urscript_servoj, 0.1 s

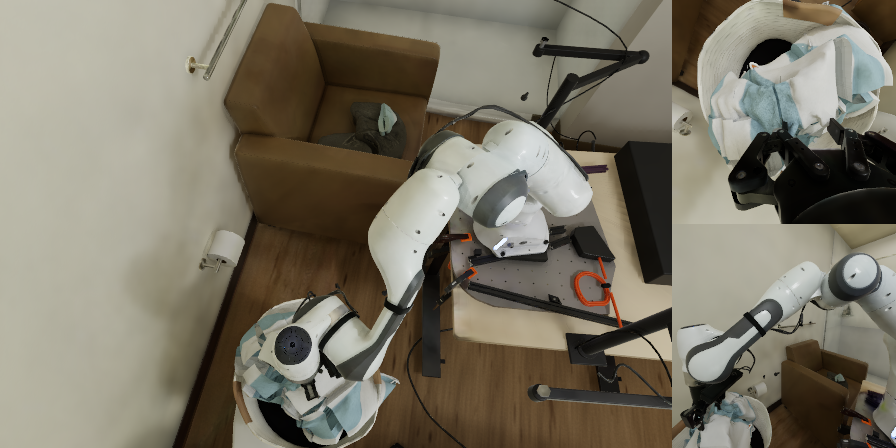R joints 30 44 15 -87 -12 131 23, 527 473 60, -2 0 -100, -44 90 1, 64. Camera 439 621 1191, 4 -45 -89, -100 -9 0
servoj([0.5183, 0.7737, 0.2611, -1.5247, -0.2071, 2.2795, 0.4016])
rq_move(72)

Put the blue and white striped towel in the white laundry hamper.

servoj([0.5221, 0.7579, 0.2444, -1.5538, -0.2211, 2.3031, 0.4149])
rq_move(183)
